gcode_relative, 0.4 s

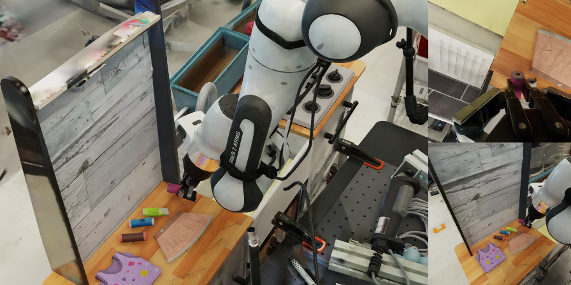R 620 111 56, 42 1 -91, -47 86 -21, 21. Camera -5 795 1050, 45 -58 -68, -79 -62 0

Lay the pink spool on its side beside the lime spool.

G91 G1 X0.2 Y-0.5 Z-1.6 A0.0 B0.0 C0.0 S0.0
